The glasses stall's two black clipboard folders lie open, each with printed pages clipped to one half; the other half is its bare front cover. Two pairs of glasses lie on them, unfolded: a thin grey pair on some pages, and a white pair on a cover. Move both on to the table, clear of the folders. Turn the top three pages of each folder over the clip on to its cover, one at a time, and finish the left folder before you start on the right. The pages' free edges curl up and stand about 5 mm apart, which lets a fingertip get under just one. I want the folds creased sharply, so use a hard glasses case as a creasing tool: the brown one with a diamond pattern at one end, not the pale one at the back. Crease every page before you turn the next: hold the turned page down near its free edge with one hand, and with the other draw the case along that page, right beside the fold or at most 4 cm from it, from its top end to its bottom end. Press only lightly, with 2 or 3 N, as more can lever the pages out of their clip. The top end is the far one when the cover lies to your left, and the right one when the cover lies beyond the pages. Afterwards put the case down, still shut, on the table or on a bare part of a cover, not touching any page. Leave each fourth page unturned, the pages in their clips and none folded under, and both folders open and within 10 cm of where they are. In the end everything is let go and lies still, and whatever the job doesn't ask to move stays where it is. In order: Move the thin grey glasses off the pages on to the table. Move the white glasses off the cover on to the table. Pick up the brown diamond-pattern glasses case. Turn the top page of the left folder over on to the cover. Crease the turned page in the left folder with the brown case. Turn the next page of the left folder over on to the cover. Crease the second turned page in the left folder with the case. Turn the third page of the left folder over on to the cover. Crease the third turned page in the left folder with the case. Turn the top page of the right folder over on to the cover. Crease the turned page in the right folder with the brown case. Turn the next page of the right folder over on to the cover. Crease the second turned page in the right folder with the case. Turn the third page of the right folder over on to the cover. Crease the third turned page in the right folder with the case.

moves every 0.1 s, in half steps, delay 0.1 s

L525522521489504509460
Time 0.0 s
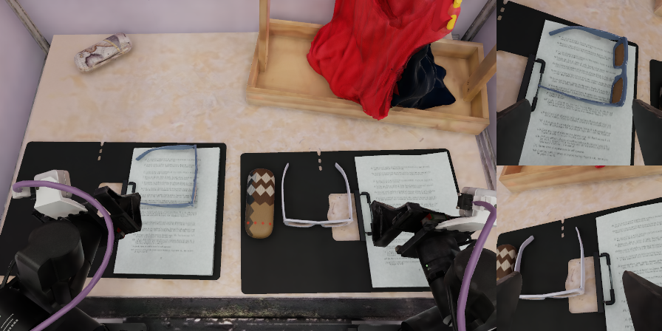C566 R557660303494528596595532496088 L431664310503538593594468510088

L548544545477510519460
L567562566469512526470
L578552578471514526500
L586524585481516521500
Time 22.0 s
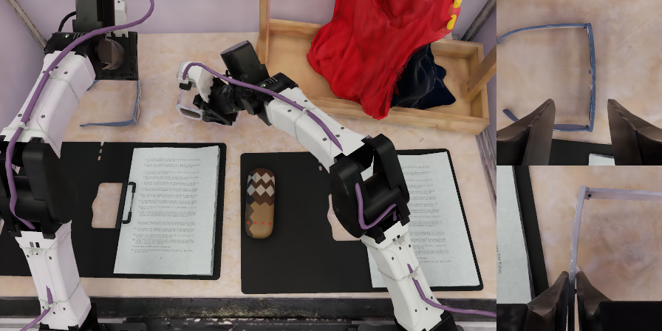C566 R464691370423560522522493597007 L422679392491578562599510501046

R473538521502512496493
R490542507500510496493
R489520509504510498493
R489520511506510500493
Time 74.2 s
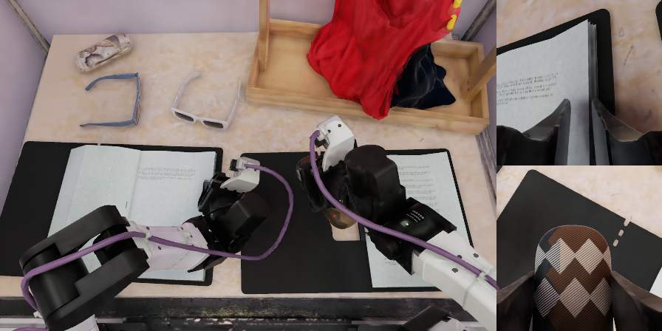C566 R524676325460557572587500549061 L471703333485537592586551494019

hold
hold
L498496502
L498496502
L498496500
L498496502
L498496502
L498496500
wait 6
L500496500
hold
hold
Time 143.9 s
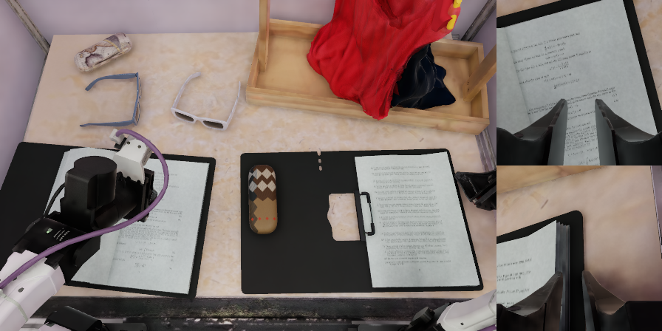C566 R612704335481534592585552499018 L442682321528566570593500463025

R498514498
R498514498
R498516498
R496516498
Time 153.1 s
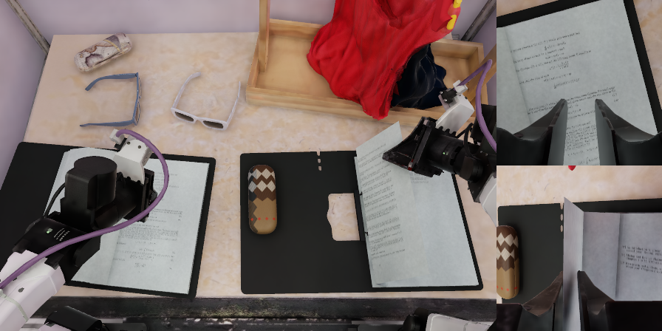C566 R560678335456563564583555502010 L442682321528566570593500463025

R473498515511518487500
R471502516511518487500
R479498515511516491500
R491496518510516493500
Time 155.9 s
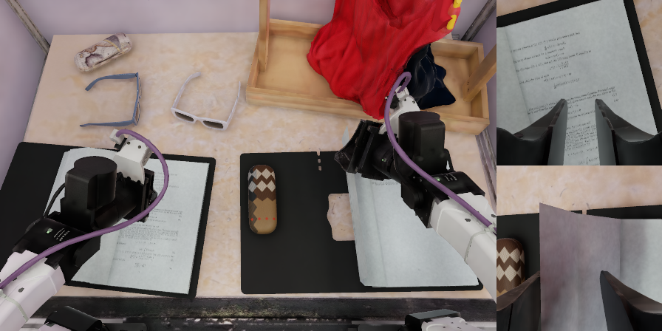C566 R541681336469565570591542501051 L442682321528566570593500463025

R434528506501508488534
R435536511501512488518
R431540512505512488500
R427540512507512490500
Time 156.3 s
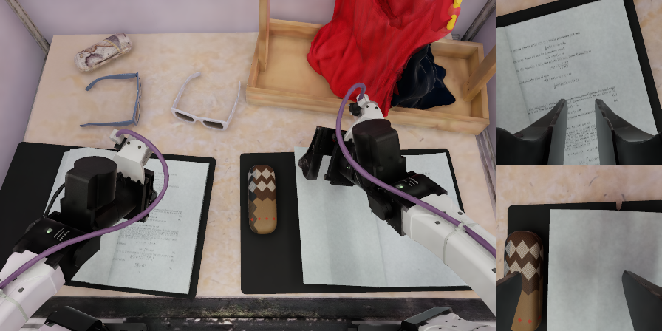C566 R527684335471566569593538503087 L442682321528566570593500463025

R426534506513514483500
R422532498519516475500
R423528486522516465500
R425524482526518457500
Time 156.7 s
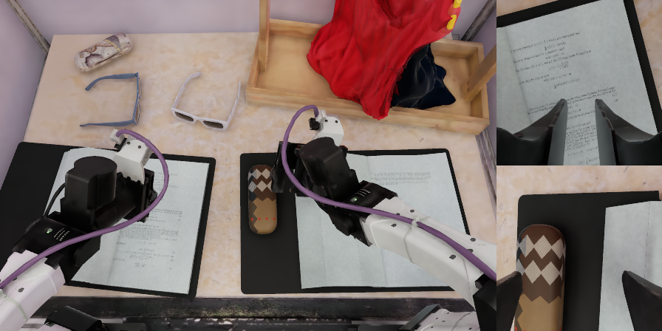C566 R513691331476565572596529505087 L442682321528566570593500463025

R441516485526520455500
R448508491526520457500
R474502499520520465500
R496502504514518471500
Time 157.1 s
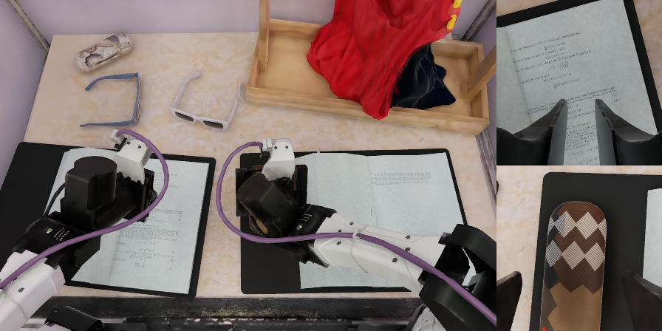C566 R498695325488560579599510508087 L442682321528566570593500463025

R516504507507516478500
R520504507503514482500
R518504507501510486500
R512504505501508488500
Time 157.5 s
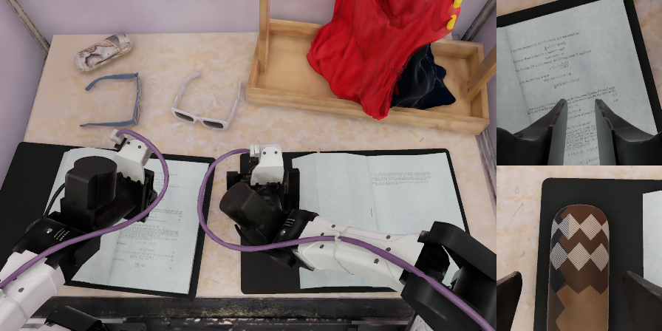C566 R498694325495557582600504503087 L442682321528566570593500463025

R510506503501506488500
R510506503499504490500
R508506502499504490500
R506504500498502494500
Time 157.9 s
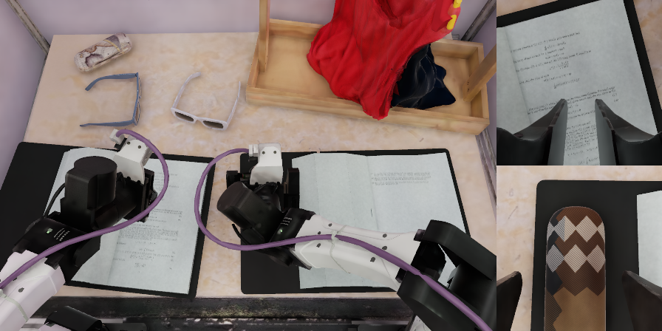C566 R498695326499557582600501501087 L442682321528566570593500463025

R504502500
hold
hold
hold
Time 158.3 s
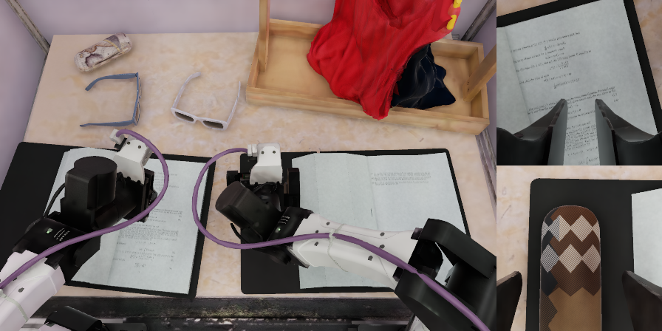C566 R499695326501558582600498500087 L442682321528566570593500463025

hold
R498514498
R496526496
R496536496
R496530496
R500526494
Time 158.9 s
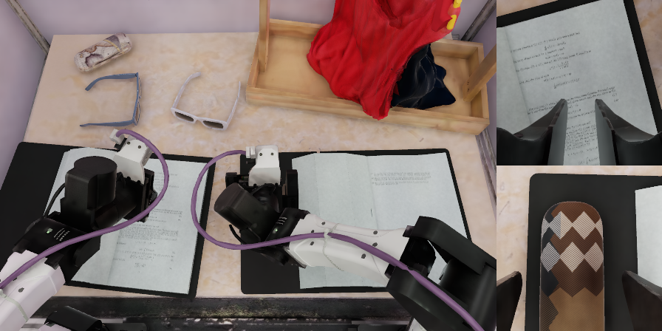C566 R499698326501558581600498500087 L442682321528566570593500463025

R500522494504498502500
R500524494
R500528494
R502528496
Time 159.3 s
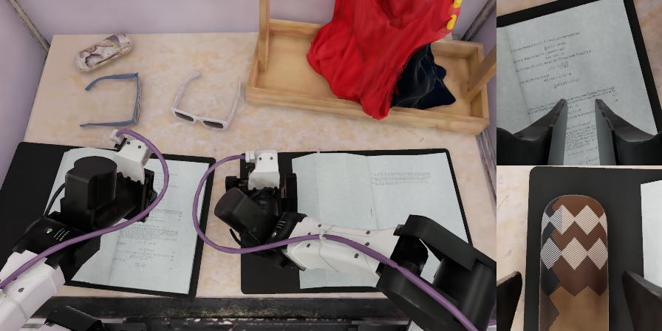C566 R498701325501558582600498501087 L442682321528566570593500463025

R502526496
R502518496
R502514496
R502508496
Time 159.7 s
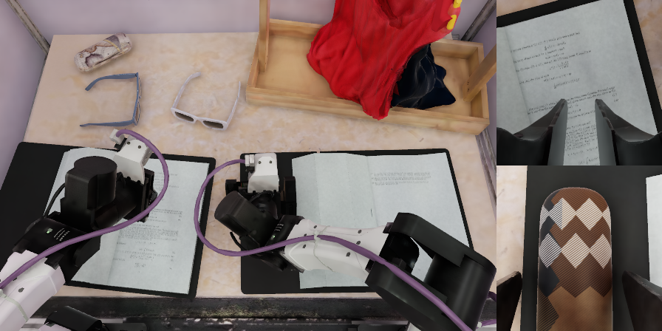C566 R498703325500558582600498501087 L442682321528566570593500463025

R504508496
R506508496
R506510496
R504508496
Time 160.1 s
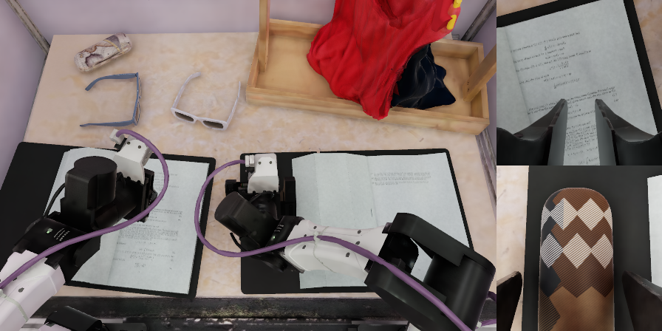C566 R498704325500557582600498501087 L442682321528566570593500463025

hold
hold
hold
hold
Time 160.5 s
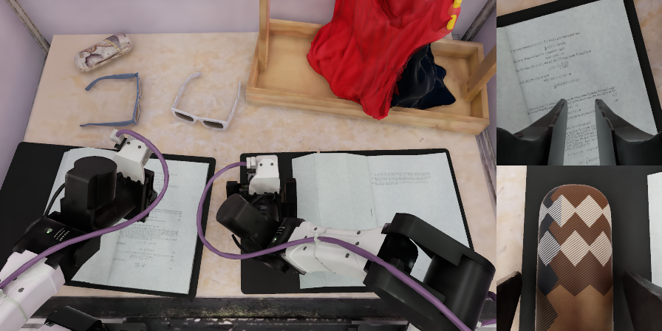C566 R498704324500557582600499501087 L442682321528566570593500463025

hold
R502502500498498500460
R502502500498498500460
R502502500498498500460
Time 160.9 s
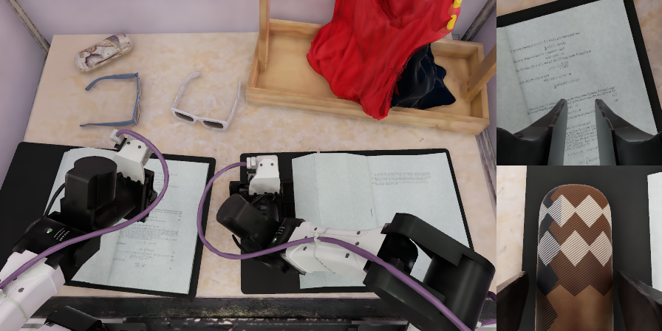C566 R498704324500557582600499501068 L442682321528566570593500463025

R500500500498498500460
R500500500498500500460
R500500500498500500460
hold
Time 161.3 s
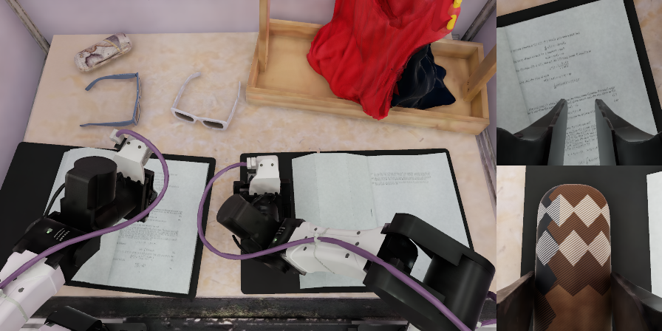C566 R498704324500557582600499501061 L442682321528566570593500463025

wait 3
R496470498 L500500500500500500476
R494440498 L500500500500500500476
R496440500 L500498500500500500486
R492412502
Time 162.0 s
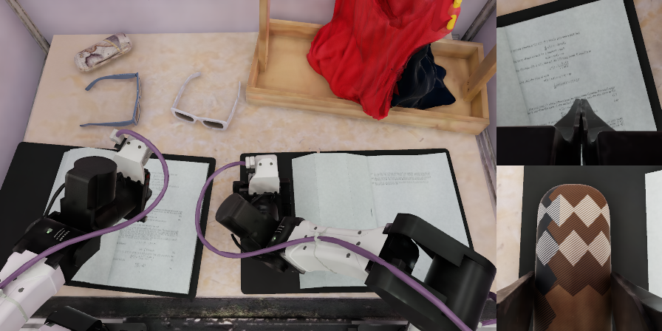C566 R499703324501558581600496501061 L442682321528566570593500463000

R486392507506500506490
R486404507506500508490
R501412510505500510490 L530504500500506500500
R522428509503500510490 L560510499500512500500
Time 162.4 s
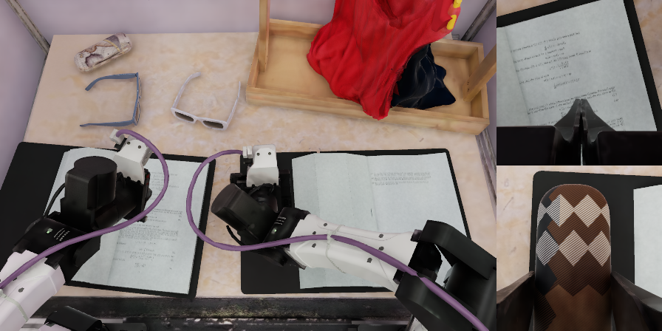C566 R498694324501559581600497502061 L442682321528566570593500462000

R535432512501502510490 L586514501500518498500
R531440514504502508490 L568504508504512496500
R549458517503502510490 L567492518508508494500
R563478515499500510490 L575484522510508493500
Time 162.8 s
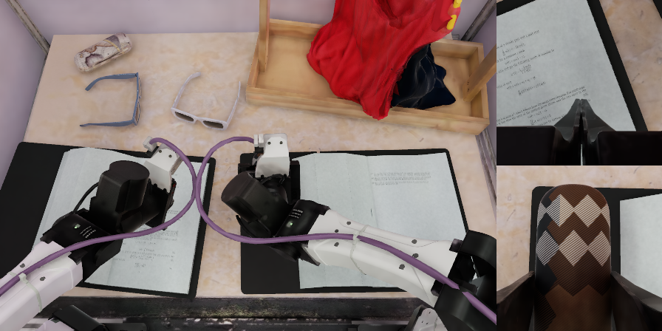C566 R502686325499559581600500501061 L453687318535570563588500452000

R579490516499500512490 L591488523510512495500
R557480521503500514490 L577484522510510493500
R545470524507496518490 L577482524510510493500
R541468528509494521490 L581480524513510491500
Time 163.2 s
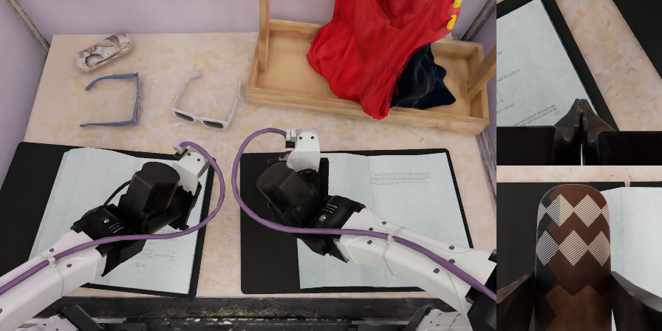C566 R516688326501563577600500498061 L464690317540570559583500444000

R555474529507494520490 L597482523510514493500
R545472528509496519490 L581482518510512493500
R541470528509496519490 L581482520509510490500
R541472528509494519490 L583482520511510491500
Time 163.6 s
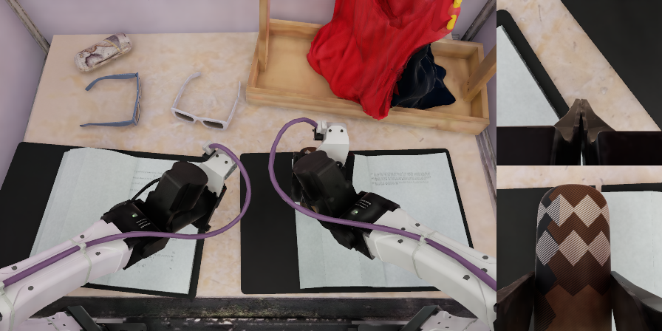C566 R526688328499565576600505497061 L476692318545570556578500437000

R554474531509494521490 L597488521509514490500
R544472530511496519490 L583486516508512492500
R540470530511492519490 L583486516508512492500
R538470530513490519490 L587484515509514490500
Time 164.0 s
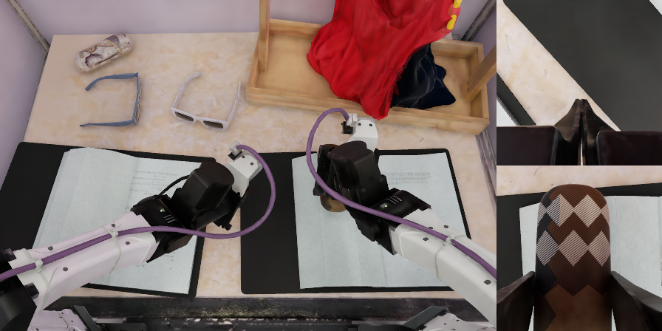C566 R538689331496568574599511495061 L488694318549570552573500432000

R552472533511490519490 L601488515509518490500
R544470530513494515490 L583488512506516492500
R538468532513490515490 L583490512506516492500
R540470532513488515490 L590488511506518492500
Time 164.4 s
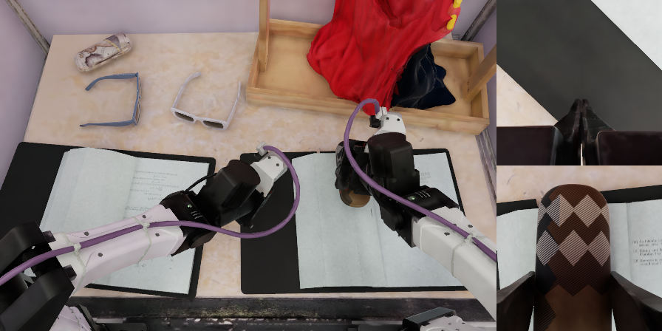C566 R548690333494569572598516493061 L498696319553569550569500427000

R552470535513488517490 L606490510506522492500
R546470534515492513490 L590490505506520494500
R524484539515488511490 L584498502504522494500
R508500546516486509490 L582504504504522494500
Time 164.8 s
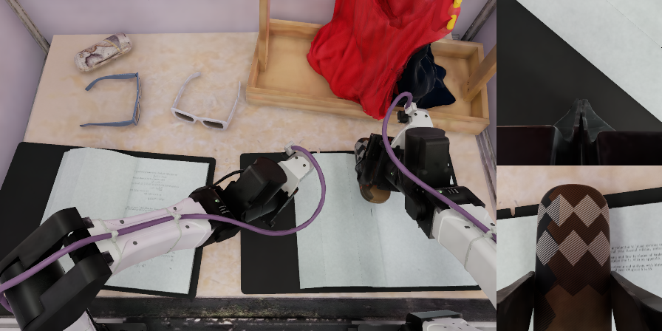C566 R558690334491569571597522491061 L510698320557568546563499422000

R505510552516486509490 L588510507504522494500
R507516554516492507490 L566524503504518494500
R499510552520492505490 L538528500506512494500
R491506550522492503490 L518524503506508492500
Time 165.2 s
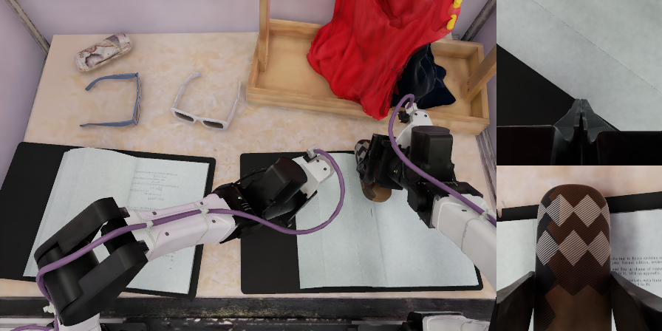C566 R560697337487571569597524494061 L520703320560569541557499418000

R492496542522494503490 L512514505506506492500
R494486534520494503490 L504520502504506496500
R495480526518496503490 L502522500504506498500
R495480522516496503490 L500524498
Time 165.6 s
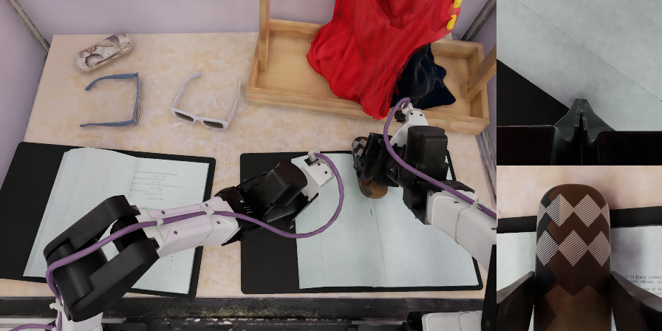C566 R559700340485569571597525496061 L521706320562567542556499417000

R495480520516496503490 L498526498
R495482520514496503490 L494532498
R495482518512496503490 L492536496
R497486514510498501490 L490540493
